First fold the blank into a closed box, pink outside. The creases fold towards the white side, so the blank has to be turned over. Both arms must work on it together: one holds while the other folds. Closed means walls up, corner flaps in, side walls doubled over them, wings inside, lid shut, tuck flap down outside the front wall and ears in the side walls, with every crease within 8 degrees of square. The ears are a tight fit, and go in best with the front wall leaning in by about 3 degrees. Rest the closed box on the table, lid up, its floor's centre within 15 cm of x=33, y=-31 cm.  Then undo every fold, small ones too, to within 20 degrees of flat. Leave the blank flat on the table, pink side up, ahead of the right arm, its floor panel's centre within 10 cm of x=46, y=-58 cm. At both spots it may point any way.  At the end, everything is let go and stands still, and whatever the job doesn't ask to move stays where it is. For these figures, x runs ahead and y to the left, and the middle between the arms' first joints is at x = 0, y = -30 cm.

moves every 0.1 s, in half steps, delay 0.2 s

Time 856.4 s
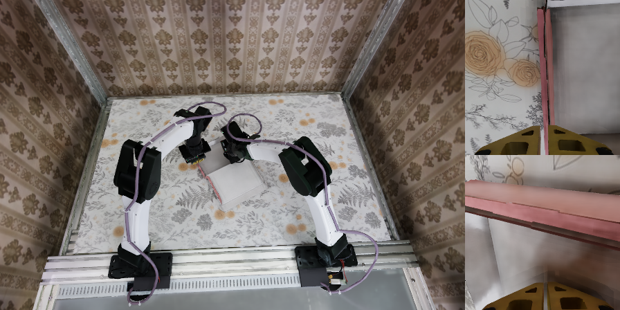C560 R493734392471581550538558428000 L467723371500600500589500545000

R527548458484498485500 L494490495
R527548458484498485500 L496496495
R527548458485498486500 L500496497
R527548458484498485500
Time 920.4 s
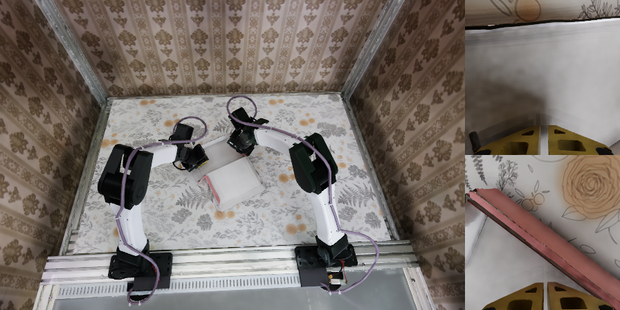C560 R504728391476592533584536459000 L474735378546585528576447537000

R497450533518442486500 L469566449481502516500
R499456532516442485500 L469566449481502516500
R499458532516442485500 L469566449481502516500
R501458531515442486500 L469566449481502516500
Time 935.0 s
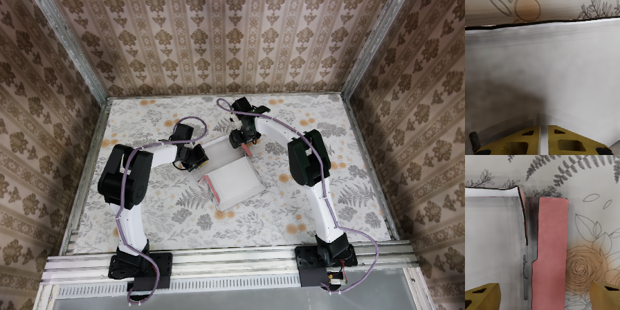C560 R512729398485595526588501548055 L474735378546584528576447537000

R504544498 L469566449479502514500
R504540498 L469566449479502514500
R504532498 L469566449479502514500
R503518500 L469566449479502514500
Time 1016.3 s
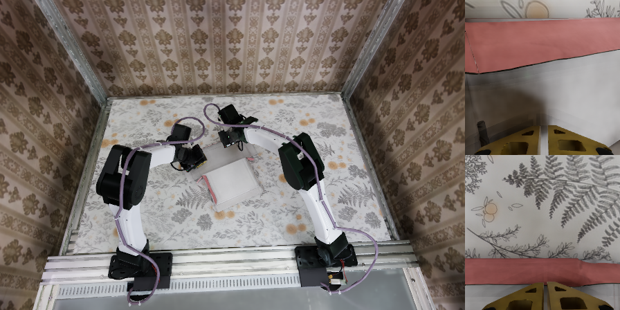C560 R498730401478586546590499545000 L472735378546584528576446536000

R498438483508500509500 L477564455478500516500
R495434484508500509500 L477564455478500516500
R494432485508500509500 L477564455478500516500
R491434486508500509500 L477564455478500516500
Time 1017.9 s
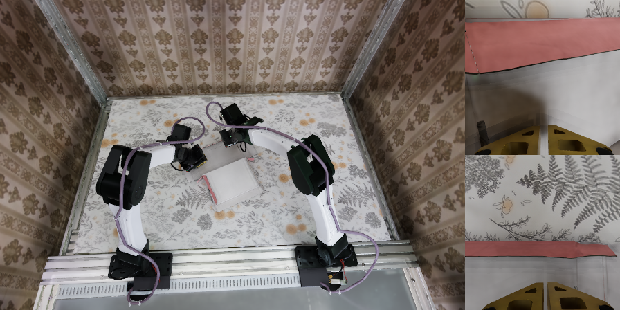C560 R498721397475584549590501544000 L472735378546584528576446536000

R501512498 L477564455478500516500
R501510498 L477564455478500516500
R501510498 L477564455478500516500
R501510498 L477564455478500516500
R503510500 L477564455478500516500
R503510500 L477564455478500516500
R503510500 L477564455478500516500
R503510500 L477564455478500516500
R503510500 L477564455478500516500
R503508500 L477564455478500516500
R501508498 L477564455478500516500
R501508498 L477564455478500516500
R501508498 L477564455478500516500
R501508498 L477564455478500516500
R501508498 L477564455478500516500
R501506498 L477564455478500516500
R500518500500500500500 L477564455478500516500
R500532500503500500500 L477564455478500516500
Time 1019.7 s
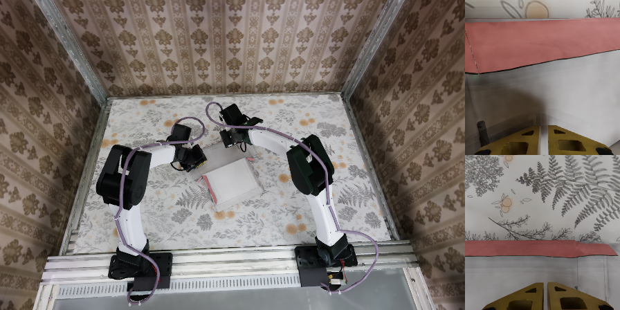C560 R498722397476584548590501544000 L472735378546584528576446536000

R499542502 L477564455478500516500
R495540506508500503500 L477564455478500516500
R490524513508500506500 L477564455478500516500
R488504516510500507500 L477564455478500516500
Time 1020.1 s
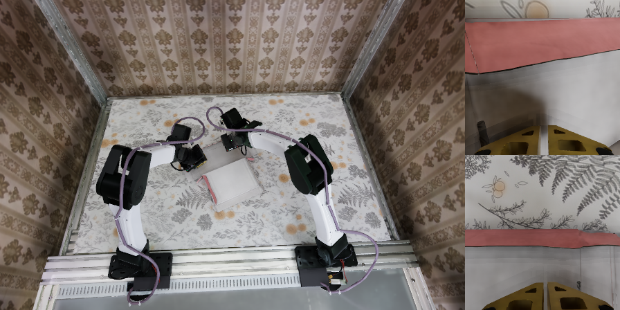C560 R500729395477586546590500544000 L472735378546584528576446536000

R486496519511500508500 L477564455478500516500
R488498516511500506500 L477564455478500516500
R492506514509500504500 L477564455478500516500
R493510512509500504500 L477564455478500516500
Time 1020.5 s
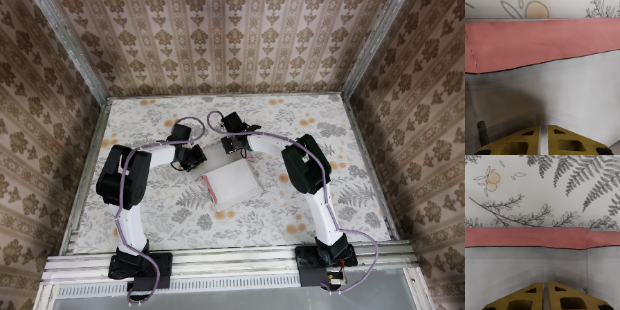C560 R499732396476585548590500544000 L472735378546584528576446536000

R492512511509500504500 L477564455478500516500
R492506511508500503500 L477564455478500516500
R492496514508500503500 L477564455478500516500
R493490512508500503500 L477564455478500516500
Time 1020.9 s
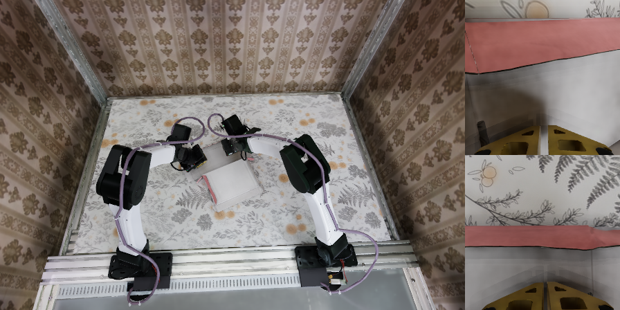C560 R499735396476584548590500544000 L472735378546584528576446536000

R493488512508500503500 L477564455478500516500
R493488512508500503500 L477564455478500516500
R494488511508500503500 L477564455478500516500
R496490509506500502500 L477564455478500516500
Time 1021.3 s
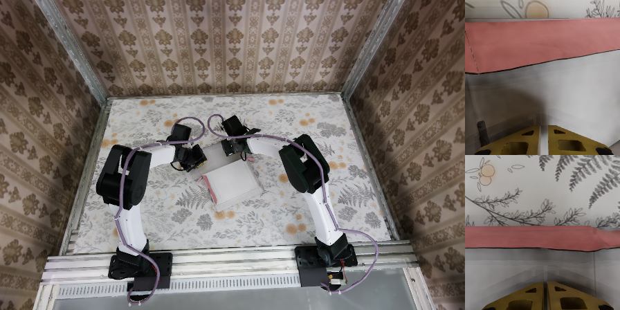C560 R499735396475584549590501544000 L472735378546584528576446536000

R498492506 L477564455478500516500
R499494504 L477564455478500516500
R500496503 L477564455478500516500
L477564455478500516500
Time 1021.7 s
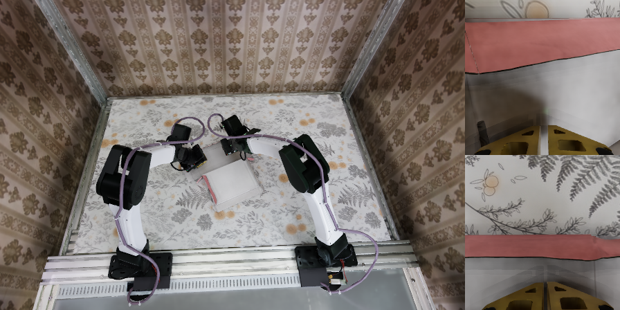C560 R498734397474583550590501544000 L472735378546584528576446536000

L477564455478500516500
L477564455478500516500
R497498508503500500500 L477564455478500516500
R494498515 L477564455478500516500
R489498522503500502500 L477564455478500516500
R484498528 L477564455478500516500
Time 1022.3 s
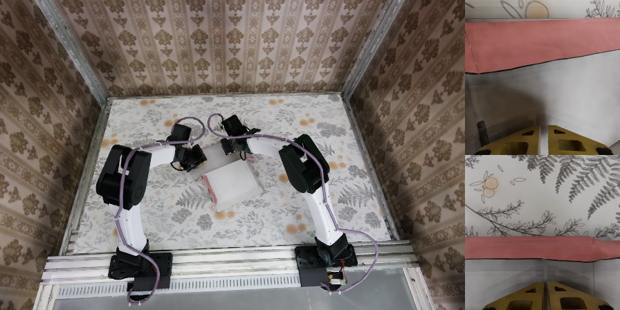C560 R498734398475582551590501544000 L472735378546584528576446536000

R482494534505500504500 L477564455478500516500
R480490533506500502500 L477564455478500516500
R481492531 L477564455478500516500
R484494531504500501500 L477564455478500516500
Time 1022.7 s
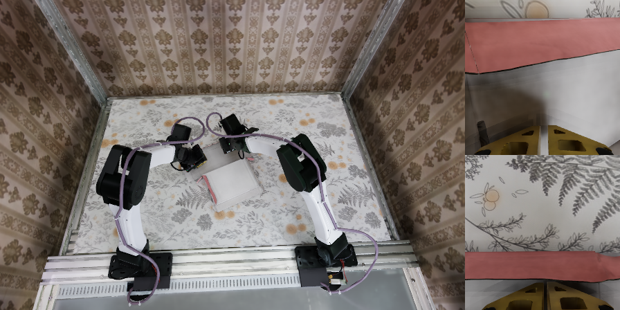C560 R496735400474582552590501544000 L472735378546584528576446536000

R487494530 L477564455478500516500
R487494528504498501500 L477564455478500516500
R485494529 L477564455478500516500
R484494531 L477564455478500516500
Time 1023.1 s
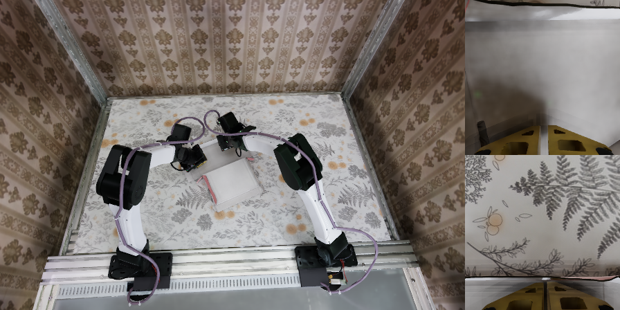C560 R494735404473580553590501544000 L472735378546584528576446536000

R485494529 L478564453478500516500
R488496529505500504500 L476564452476500515500
R491496526 L476564452476500515500
R491496526 L476564452476500515500
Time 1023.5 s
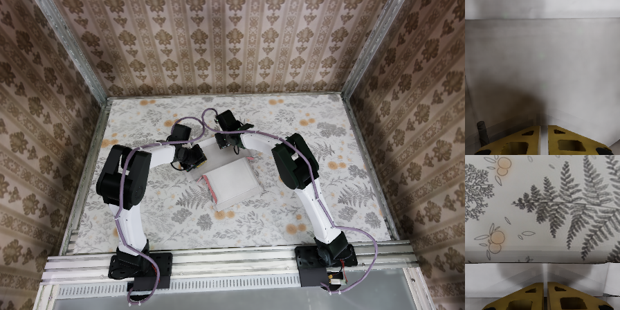C560 R492735407473580554590500544000 L472735379546584529576446536000

R491498528503500502500 L479564452476500515500
R495500526 L476564452476500515500
R496500525 L476564452476500515500
R500500520 L477564450476500515500
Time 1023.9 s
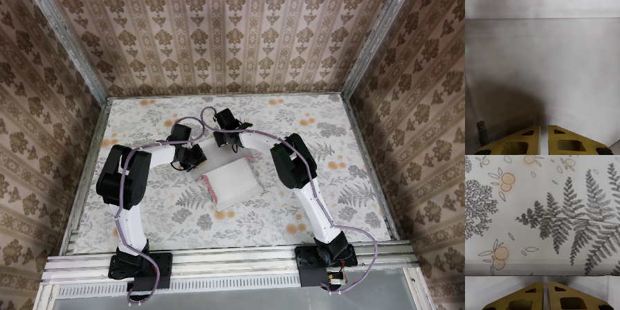C560 R490735409472579555590500545000 L472735379546584529576446536000

R505502514 L477564450476500515500
R508502509 L476564452476500515500
R507502508 L476564452476500515500
R507502508 L479564452476500515500
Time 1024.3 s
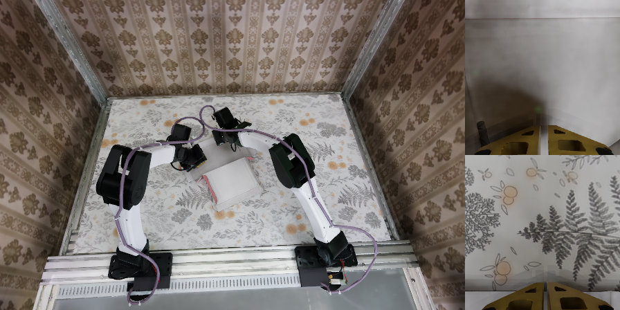C560 R489734411472578556589501545000 L472735379546584529576446536000

R507502508 L477564450476500515500
R508502506 L477564450476500515500
R506504502 L476564452476500515500
R503504500 L476564452476500515500
R497502498 L477564450476500515500
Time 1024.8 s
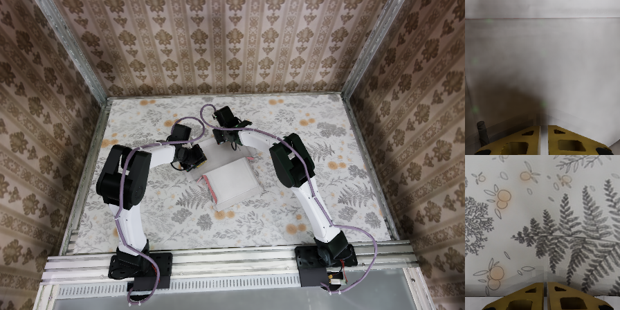C560 R490734412473578556590500544000 L472735379546584529576446536000

R497502498 L477564450476500515500
R495502496 L476564452476500515500
R497502498 L476564452476500515500
R497502498 L477564450476500515500
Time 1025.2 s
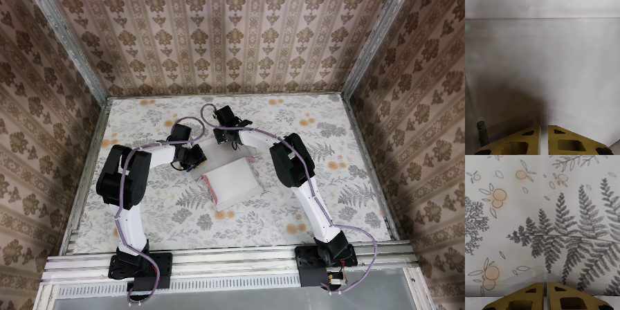C560 R490735412473578556590500544000 L472735379546584529576446536000

R497502498 L477564450476500515500
R497502498 L476564452476500515500
L476564452476500515500
L476564452476500515500
L477564450476500515500
L477564450476500515500
L476564452476500515500
R498490499 L476564452476500515500
R498480499 L479564452476500515500
R500470500 L478564453476500515500
R500462500 L476564452476500515500
R499464502 L476564452476500515500
R499468502 L476564452476500515500
R499468502 L478564453476500515500
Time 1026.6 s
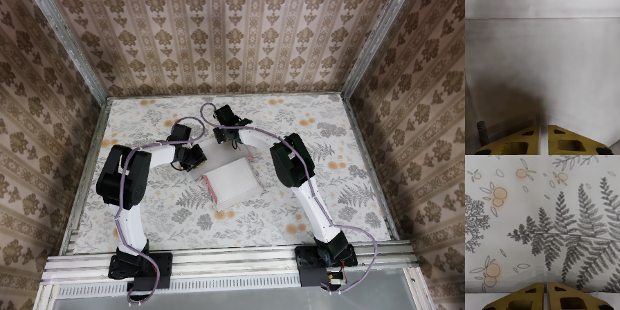C560 R490734412474580554590500544000 L472735379546584529576446536000

R498468503505500504500 L477564450476500515500
R501470496502500504500 L476564452476500515500
R505472486499500502500 L476564452476500515500
R505474486 L477564450476500515500
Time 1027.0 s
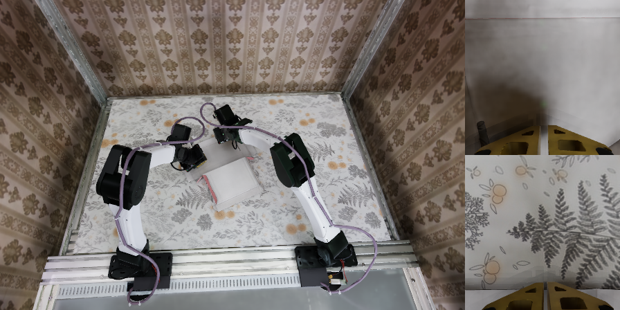C560 R490734411474580554590500544000 L472735379546584529576446536000

R507472488 L477564450476500515500
R506470492 L476564452476500515500
R505470494 L476564452476500515500
R505480494 L477564450476500515500
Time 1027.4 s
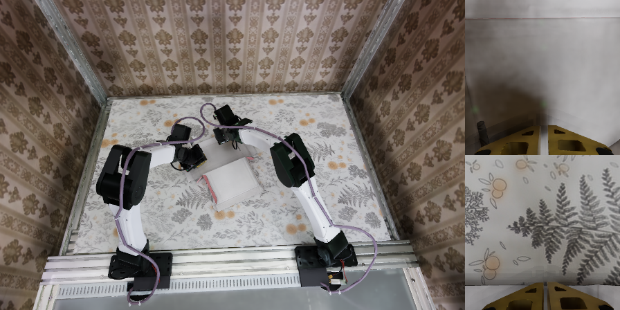C560 R491734411474581552590500544000 L472735379546584529576446536000

R505492494 L478564453476500515500
R504502495 L476564452476500515500
R498504499505502504500 L477564450476500515500
R500506500 L477564450476500515500
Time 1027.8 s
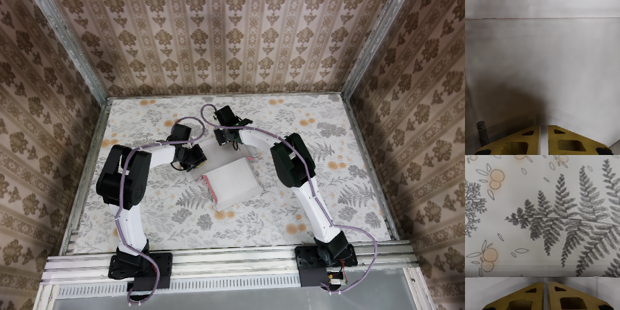C560 R492735410475582552590500544000 L472735379546584529576446536000

R500506500 L476564452476500515500
R503512500 L476564452476500515500
R504518498 L477564450476500515500
R502524497 L479564452476500515500
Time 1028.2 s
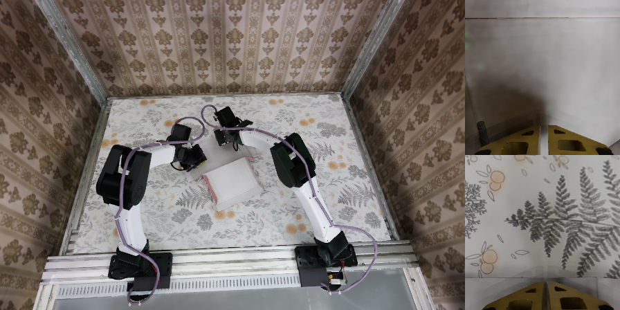C560 R491735410474581553590500544000 L472735379546584529576446536000

R504530495 L476564452476500515500
R505530494 L476564452476500515500
R506530492 L476564452476500515500
R507530490 L479564452476500515500
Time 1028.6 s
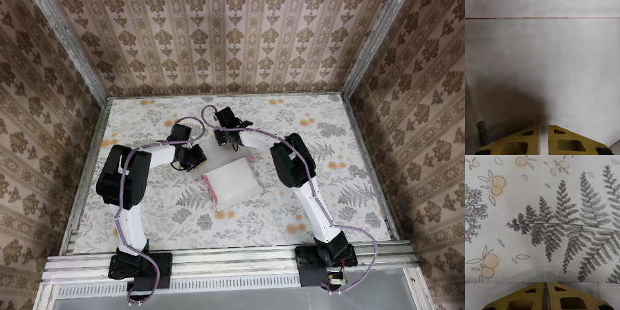C560 R491735411473579555590500544000 L472735379546584529576446536000

R507530490 L479564452476500515500
R507530490 L476564452476500515500
R507530490 L476564452476500515500
R508530489494500498500 L477564450476500515500
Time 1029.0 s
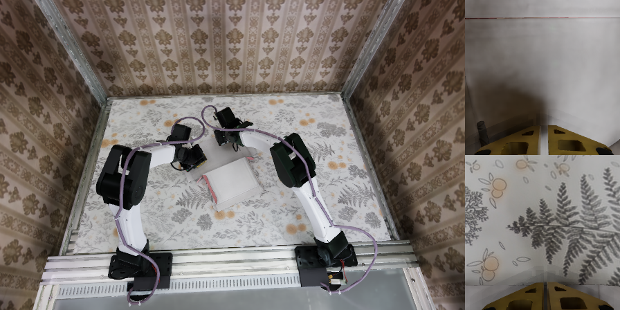C560 R491735411472579555590501544000 L472735379546584529576446536000

R508528489494500498500 L479564452476500515500
R510528490494502495500 L477564450476500515500
R510528490494502495500 L476564452476500515500
R510528490494502495500 L477564450476500515500
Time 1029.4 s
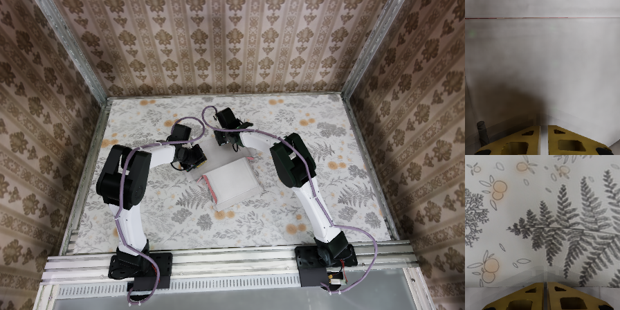C560 R491736411472578556590501544000 L472735379546584529576446536000

R510528490492500497500 L476564452476500515500
R508506489491500496500 L476564452476500515500
R508482489489500494500 L476564452476500515500
R508458489489500494500 L479564452476500515500
R508438489489502494500 L477564450476500515500
R504416495492502497500 L476564452476500515500
R498394503 L476564452476500515500
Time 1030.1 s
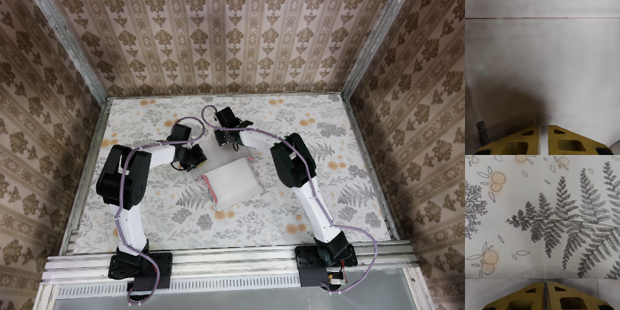C560 R492735409474581552590500545000 L472735379546584529576446536000

R496406505 L477564450476500515500
R498428503 L477564450476500515500
R500448500 L477564450476500515500
R499450504 L476564452476500515500
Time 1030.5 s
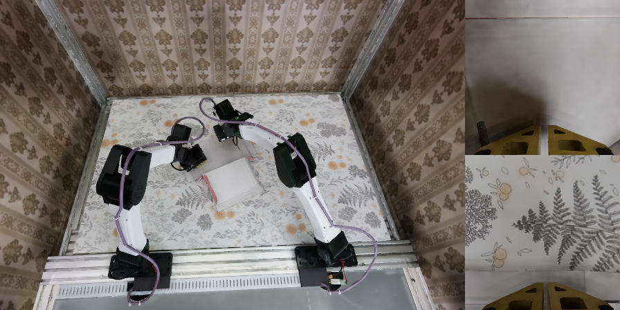C560 R492728409476584549590499545000 L472735379546584529576446536000

R496446509505502506500 L478564453476500515500
R494444511507502508500 L478564453476500515500
R492448511507502508500 L477564450476500515500
R494460508505502506500 L477564450476500515500
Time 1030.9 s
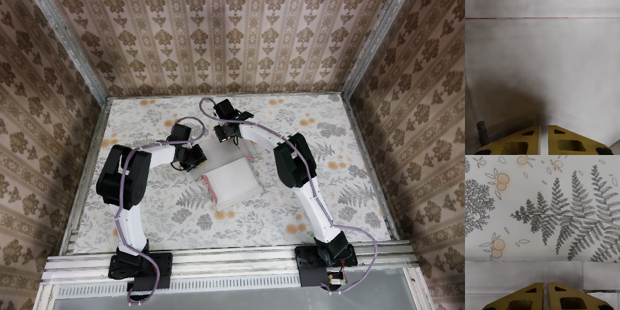C560 R492727409477584548589499545000 L472735379546584529576446536000

R496476505 L476564452476500515500
R500494500 L476564452476500515500
R501506498 L476564452476500515500
R501508498 L477564450476500515500
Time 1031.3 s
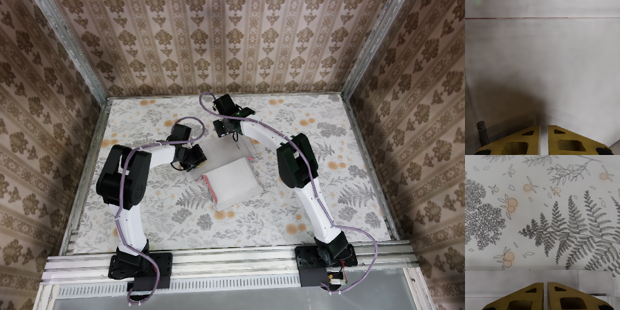C560 R491721410474582551590501544000 L472735379546584529576446536000

R501508498 L479564452476500515500
R500506500 L476564452476500515500
R500506500 L476564452476500515500
R500506500 L476564452476500515500
R500506500 L477564450476500515500
R500506500 L476564452476500515500
R500506500 L476564452476500515500
R500506500 L476564452476500515500
R500506500 L477564450476500515500
R500506500 L477564450476500515500
R500506500 L476564452476500515500
R500506500 L476564452476500515500
R500506500 L476564452476500515500
R500504500 L476564452476500515500
R500506500 L479564452476500515500
R517498475492500494500 L479564452476500515500
R533490450483500490500 L476564452476500515500
R535490451483500490500 L476564452476500515500
R544476435478500489500 L476564452476500515500
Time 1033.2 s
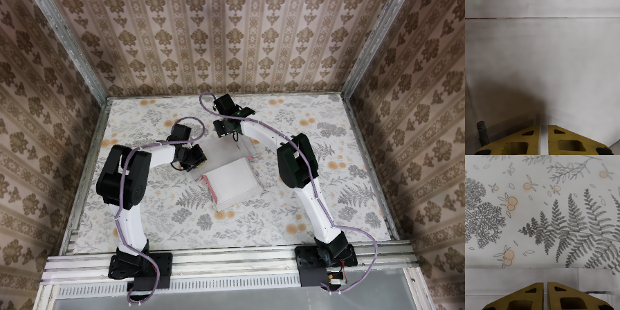C560 R492722408476584549590500544000 L472735379546584529576446536000

R549464429476500489500 L477564450476500515500
R543470437477500490500 L476564452476500515500
R546472429476500489500 L478564453476500515500
R552476421471500485500 L477564450476500515500
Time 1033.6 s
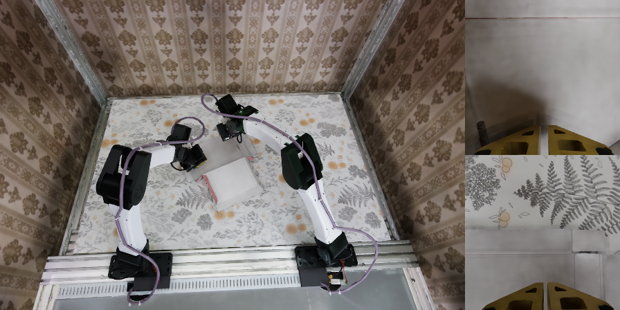C560 R497718400480589541590500544000 L472735379546584529576446536000

R547486431474500488500 L477564450476500515500
R539492422472500487500 L476564452476500515500
R535502411469502484500 L476564452476500515500
R532510401466502482500 L477564450476500515500
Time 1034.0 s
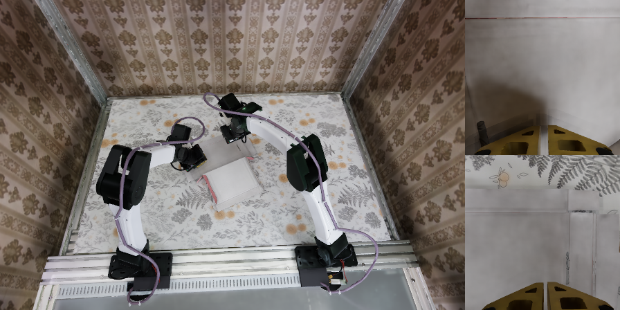C560 R502716393484594532589500545000 L472735379546584529576446536000

R530510405468502483500 L476564452476500515500
R522506408471500485500 L476564452476500515500
R519498432477500490500 L479564452476500515500
R519496442482500491500 L477564450476500515500
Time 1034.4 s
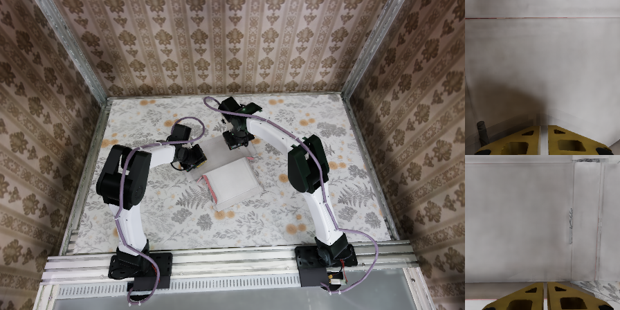C560 R505718383491598519590500544000 L472735379546584529576446536000

R519494444483500492500 L476564452476500515500
R518494446484500491500 L476564452476500515500
R515494446484500491500 L476564452476500515500
R516494449486500492500 L477564450476500515500
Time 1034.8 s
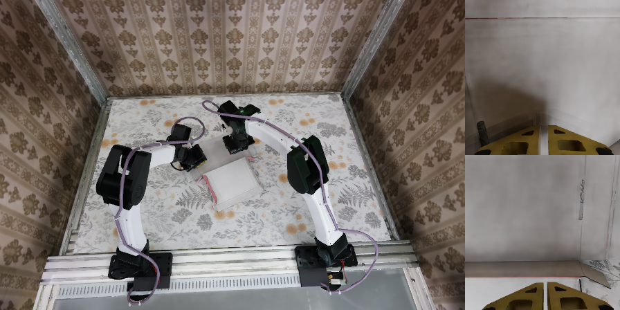C560 R506718378493599514590501543000 L472735379546584529576446536000

R516494452486500492500 L476564452476500515500
R518494453486500492500 L476564452476500515500
R517492455486500492500 L477564450476500515500
R516492459488498493500 L479564452476500515500
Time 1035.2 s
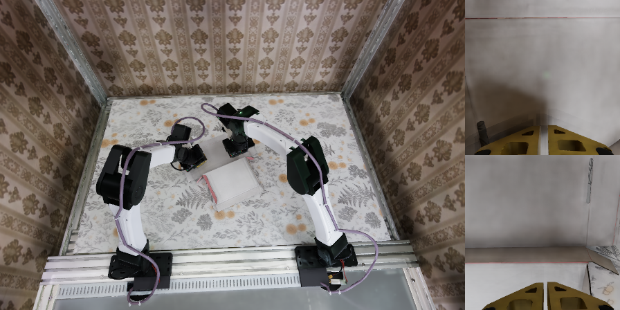C560 R506719375494599510590501543000 L472735379546584529576446536000

R515492464489498494500 L478564453476500515500
R514490468492498494500 L476564452476500515500
R513490470492498494500 L477564450476500515500
R513490470492498494500 L477564450476500515500
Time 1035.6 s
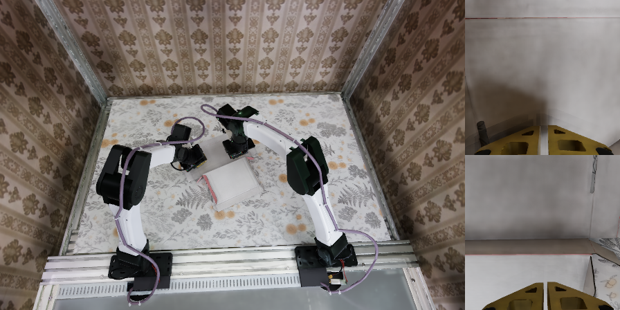C560 R506719374495600508590501543000 L472735379546584529576446536000

R515490471494498495500 L476564452476500515500
R512492474494500495500 L476564452476500515500
R508494483 L477564450476500515500
R503498492 L477564450476500515500
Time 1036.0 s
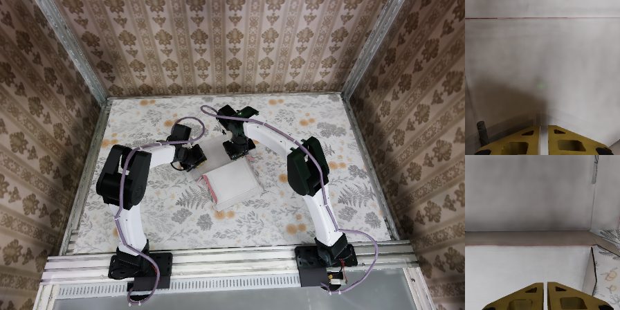C560 R507718371497600506590500544000 L472735379546584529576446536000

L476564452476500515500
L477564450476500515500
L478564453476500515500
L476564452476500515500
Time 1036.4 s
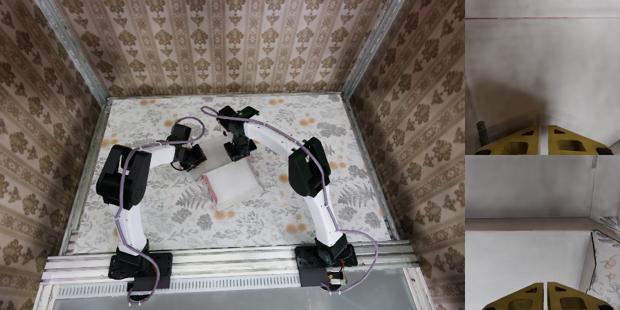C560 R508717370498600505590500543000 L472735379546584529576446536000

L476564452476500515500
L477564450476500515500
L479564452476500515500
L476564452476500515500
L477564450476500515500
L476564452476500515500
L476564452476500515500
L478564453476500515500
L477564450476500515500
L477564450476500515500
L476564452476500515500
L476564452476500515500
L476564452476500515500
L476564452476500515500
R498520506 L479564452476500515500
R497538508 L477564450476500515500
R496556509 L477564450476500515500
R497568508 L476564452476500515500
R501570506 L476564452476500515500
R502560504 L476564452476500515500
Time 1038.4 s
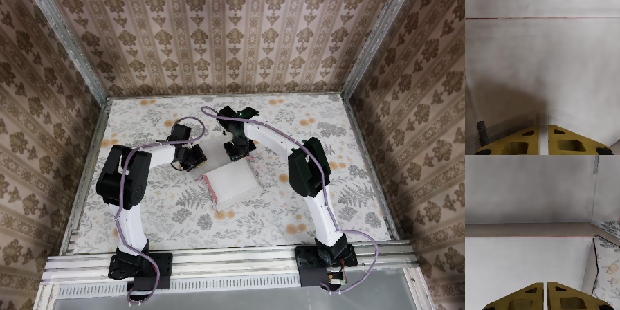C560 R507719370496600506590501543000 L472735379546584529576446536000

R504550501 L477564450476500515500
R506550499 L479564452476500515500
R508556496495500496500 L476564452476500515500
R509562494494500495500 L476564452476500515500
